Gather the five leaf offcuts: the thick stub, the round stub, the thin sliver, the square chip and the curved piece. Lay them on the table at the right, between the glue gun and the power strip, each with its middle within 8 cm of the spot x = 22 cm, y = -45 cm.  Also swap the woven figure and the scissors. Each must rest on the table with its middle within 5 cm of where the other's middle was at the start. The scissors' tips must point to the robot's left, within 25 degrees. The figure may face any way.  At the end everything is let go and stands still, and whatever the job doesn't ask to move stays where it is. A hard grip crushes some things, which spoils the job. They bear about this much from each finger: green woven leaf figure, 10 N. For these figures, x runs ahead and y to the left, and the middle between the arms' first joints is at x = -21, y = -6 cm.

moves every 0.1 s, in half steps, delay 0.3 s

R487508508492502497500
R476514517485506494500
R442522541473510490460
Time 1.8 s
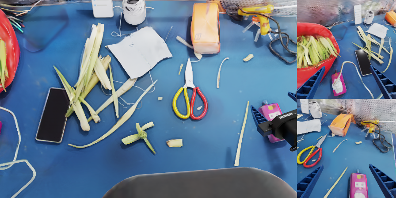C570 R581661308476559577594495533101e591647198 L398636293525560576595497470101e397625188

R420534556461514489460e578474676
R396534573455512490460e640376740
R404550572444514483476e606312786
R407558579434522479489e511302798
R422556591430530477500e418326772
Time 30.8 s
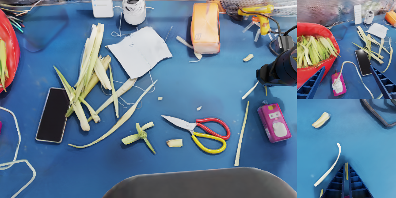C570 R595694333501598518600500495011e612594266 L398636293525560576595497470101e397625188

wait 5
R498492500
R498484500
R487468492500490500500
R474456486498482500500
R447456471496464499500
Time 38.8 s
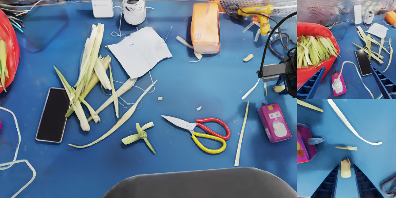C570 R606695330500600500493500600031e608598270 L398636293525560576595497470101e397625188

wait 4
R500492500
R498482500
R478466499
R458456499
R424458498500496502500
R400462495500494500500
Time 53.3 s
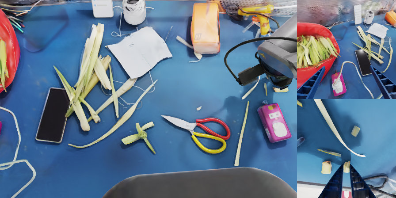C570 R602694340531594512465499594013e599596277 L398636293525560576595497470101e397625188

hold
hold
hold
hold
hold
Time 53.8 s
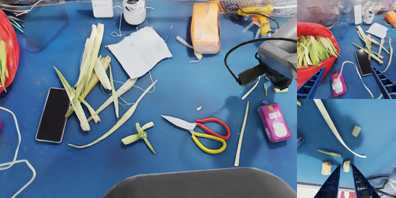C570 R602694340531594512465499594023e599596277 L398636293525560576595497470101e397625188

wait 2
R498490500
R498482500
R483462494
R468450486500500502500
R437444476499498506500
R416444465497500508500
R397450458497498510511
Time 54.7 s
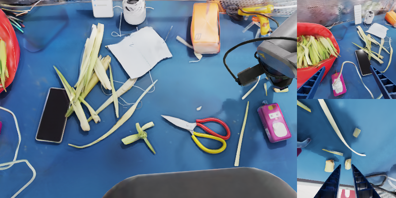C570 R600690338531594512466500594023e600594277 L398636293525560576595497470101e397625188

R391454455499498510511
R389466453497498510506
R387476453497496510500
R382488448497496510500
R382494448497496510500
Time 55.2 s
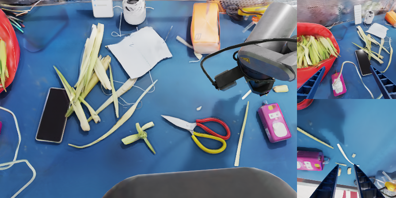C570 R576678328525596509466500594033e599587277 L398636293525560576595497470101e397625188

R380496446496496512500e448488525
R382496446496498512500e442484527
R386494449497496508500
R384496448495496507500
R382496446495496509500
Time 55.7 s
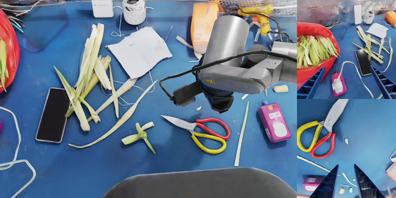C570 R546677314515599506466499594033e589586283 L398636293525560576595497470101e397625188

R384498448497498510500
R384498448497498510500e418490513
R382498446497498510500e412488509
R397498456499498508500
R403500455497498508500
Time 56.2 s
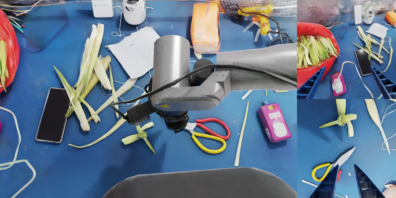C570 R516677300507600502466500594033e571587288 L398636293525560576595497470101e397625188

R431498469497498506500
R454496480
R479496493e482484498
R492498497e492482499
R501498504
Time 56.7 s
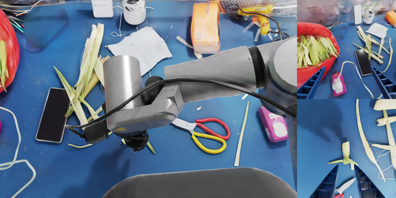C570 R493677290500600500464500593033e554587289 L398636293525560576595497470101e397625188

hold
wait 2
R500510498
R500524498500500502500
R502546498
R503562496500502500500
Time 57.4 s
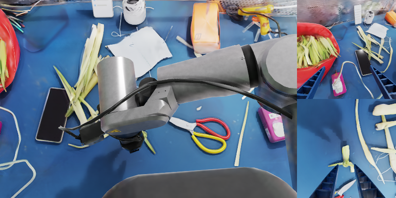C570 R491677289500600500464500593033e551586288 L398636293525560576595497470101e397625188

R503560494
R503550494
R502532498
R502522498
R500514500
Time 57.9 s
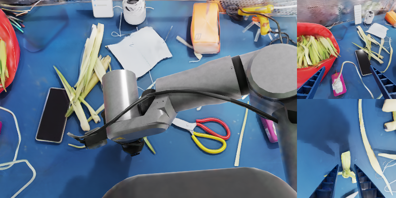C570 R491689289499600501465499594033e550592288 L398636293525560576595497470101e397625188

R500510498
R500506500500502500495
R500504500500502500495
R500502500500500500494
R500502498500500500494
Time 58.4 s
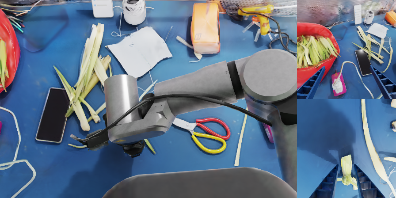C570 R491693289499600500466499594032e549595288 L398636293525560576595497470101e397625188

R500502500500500500494
R500500498500500500494
R500500500500500500494
hold
hold
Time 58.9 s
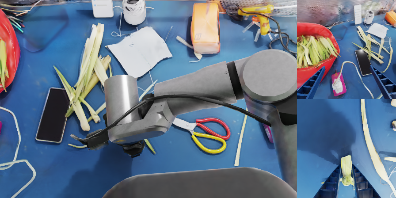C570 R491693289499600500466499594022e549595288 L398636293525560576595497470101e397625188

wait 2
R500482500
R500466500
R500454502
R502454502
R502472502
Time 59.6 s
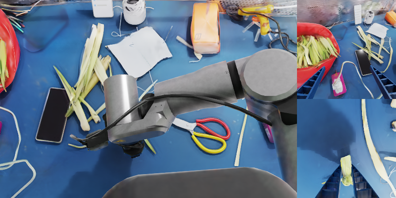C570 R491691288500600500466500594020e550594288 L398636293525560576595497470101e397625188

R501490504
hold
hold
hold
hold
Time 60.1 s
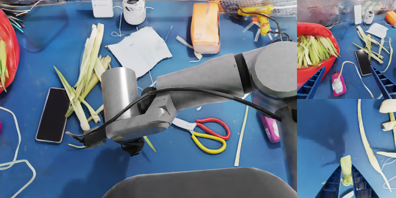C570 R491685289499600500466499594020e551590288 L398636293525560576595497470101e397625188

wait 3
R511496509
R519494521
R543492544
R561492560
R579494577
R586496582
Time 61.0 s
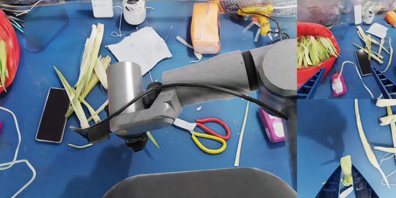C570 R495684292499600500465499594020e555589289 L398636293525560576595497470101e397625188

R588500586
R588506586
R584514584
R582520581
R565532561
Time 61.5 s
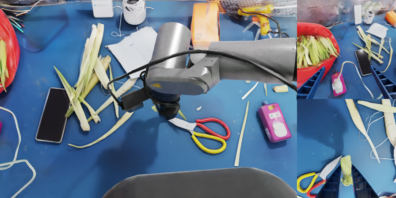C570 R515682313500600501464499593020e569588288 L398636293525560576595497470101e397625188

R548542547
R525542521
R509540505
R500528498
R500516498
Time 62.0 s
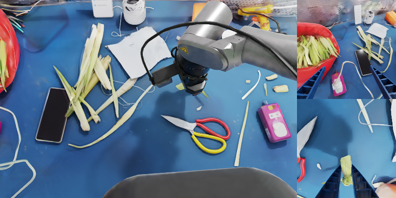C570 R532688330499600501466499594020e575592287 L398636293525560576595497470101e397625188

R498508500500498500515
R498506500500498500515
R498504500500500500509
R498504498
R498504498
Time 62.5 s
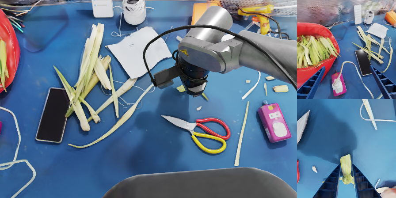C570 R532692330499600500466499594029e574595287 L398636293525560576595497470101e397625188

R498504498
hold
hold
hold
hold
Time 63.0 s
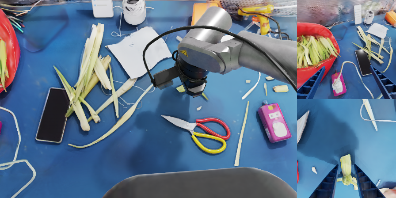C570 R532693330499600500466499594034e574595287 L398636293525560576595497470101e397625188

hold
R500492500
R500482500
R502462502
R501446504
R499438492500508500500
R501436478500516500500
R500448454502530500510
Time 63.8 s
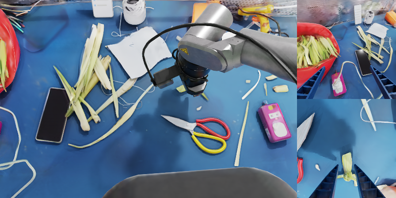C570 R532689329500600500466500594034e576593287 L398636293525560576595497470101e397625188

R501462434502544500510
R501486417500550500506
R503502412500554500500
R503520418500548500500
R503530428500540500500
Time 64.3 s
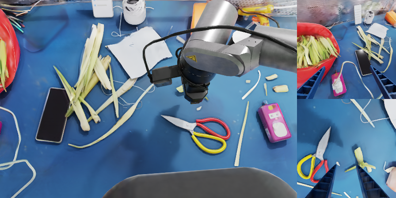C570 R532677317500600500495500600043e582584285 L398636293525560576595497470101e397625188

R505530448498528500500
R504526468498516500500e510522497
R502514488500508500500e508516497
R501504492
hold
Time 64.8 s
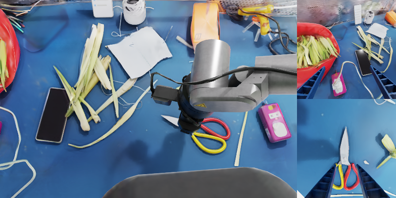C570 R532683300500600500533500594044e587584284 L398636293525560576595497470101e397625188

hold
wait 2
R502512500
R504524501
R504540499
R504546499
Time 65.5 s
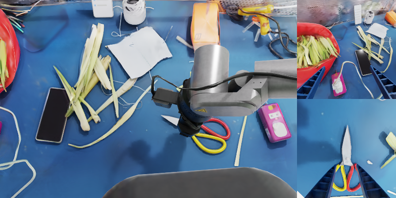C570 R532684299500600500535500594044e588586284 L398636293525560576595497470101e397625188

R503536496
R501524496
R498514500
R500510500
R500506500500500500460
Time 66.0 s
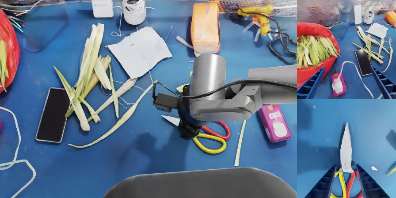C570 R533693299500600500535500594044e587591284 L398636293525560576595497470101e397625188

R500504500500500500460
R498502500500500500471
R498502500500500500474
R498502500500500500474
R500502500500500500474
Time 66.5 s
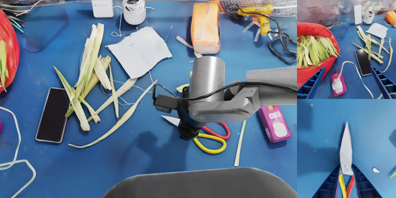C570 R533694299500600500535500594027e587592284 L398636293525560576595497470101e397625188

R500484500
R500466500
R499454504
R499452504e515484494
R499470504e513494494
R500490500
hold
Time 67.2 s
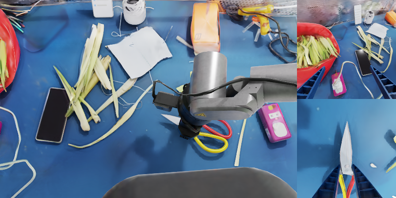C570 R533688298500600500535500594027e587589284 L398636293525560576595497470101e397625188

hold
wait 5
R486500496500496500490
R473500492500492500490
R440498484502482502490
R418498479502476500490
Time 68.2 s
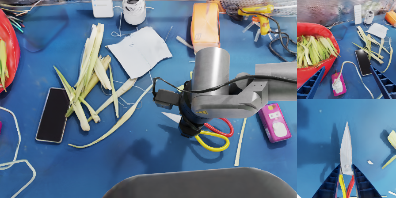C570 R533686298500600500534500594027e587589284 L398636293525560576595497470101e397625188

R397498472500470500490
R385498469500468500490
R385502469502468502490
R393508470502468502490
R418520477502476500490
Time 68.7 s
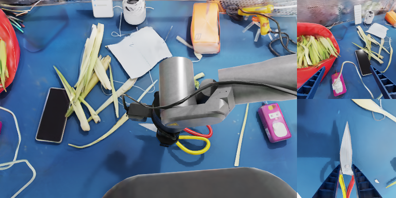C570 R514686293500600500515500599027e573591288 L398636293525560576595497470101e397625188

R438530484500482500490
R467534494500490500490
R486532496
R496522499
R496514499
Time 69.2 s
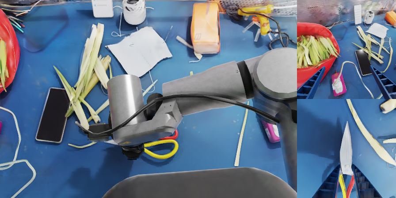C570 R493690286499600500493500600027e553596288 L398636293525560576595497470101e397625188

R498506500500500500515
R498502500500500500515
R498502500502500500512
hold
hold
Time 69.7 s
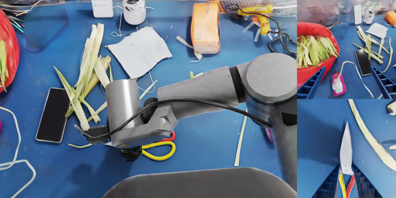C570 R492694286499600500493500600033e551598288 L398636293525560576595497470101e397625188

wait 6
R500492500
R500484500
R511468493499500506500
R522454489498502512500
R544450475499502526500
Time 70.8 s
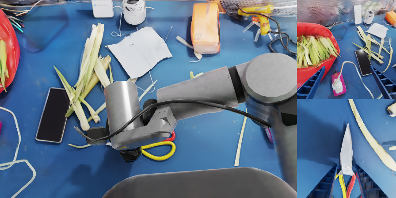C570 R492694286499600501492499600040e553598288 L398636293525560576595497470101e397625188

R560452461497502538500
R584464444494504546500
R591472437495504552500
R591482437494504546500
R582486442493506539500
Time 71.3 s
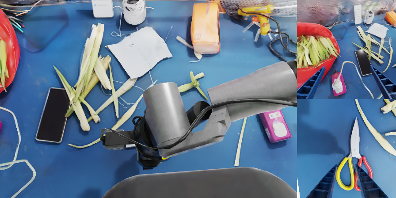C570 R501682279476597499493499600040e577592286 L398636293525560576595497470101e397625188

R560490461494506528500
R543498477496506516500
R522500489499504506500e527496465
R511502495
hold
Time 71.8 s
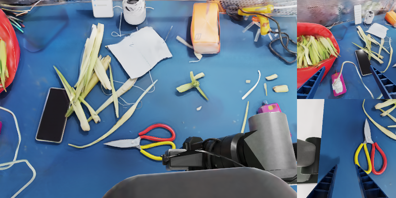C570 R518677267442581497495499600040e615588263 L398636293525560576595497470101e397625188

R504502501
R504502501
R504502501
hold
hold
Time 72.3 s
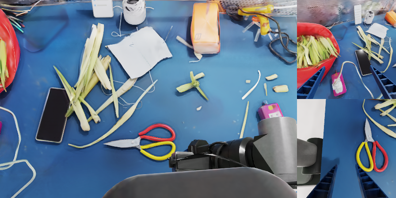C570 R519677265441581498496500600040e618588259 L398636293525560576595497470101e397625188

hold
hold
hold
hold
hold
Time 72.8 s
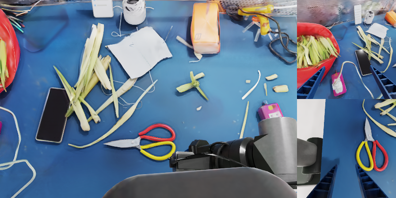C570 R520677265441581498496500600040e618588259 L398636293525560576595497470101e397625188

hold
hold
hold
hold
hold
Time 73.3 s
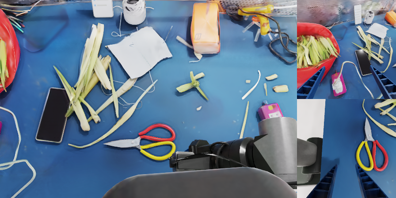C570 R520677265441581498496500600040e618588259 L398636293525560576595497470101e397625188

done
